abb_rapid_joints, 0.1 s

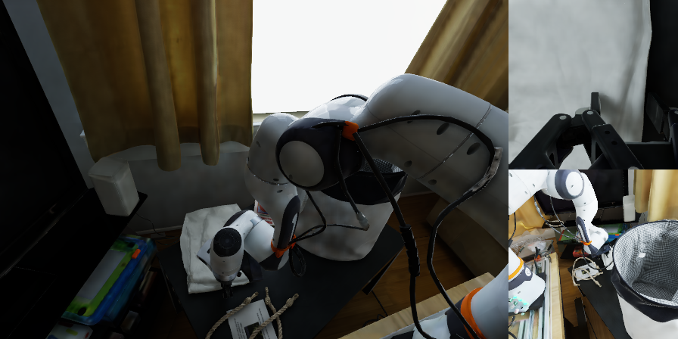R joints 37 75 1 -94 -90 172 36, 386 360 24, 22 0 -98, -98 1 -22, 50. Camera -39 409 859, 75 -22 -62, -23 -97 6
MoveAbsJ [36.9,75.1,0.8,-93.8,-90.4,171.8,36.3], vmax, fine, tool0;
g_MoveTo 50.1;

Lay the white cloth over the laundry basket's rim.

MoveAbsJ [36.9,75.1,0.9,-94.0,-90.3,171.5,36.2], vmax, fine, tool0;
g_MoveTo 45.9;
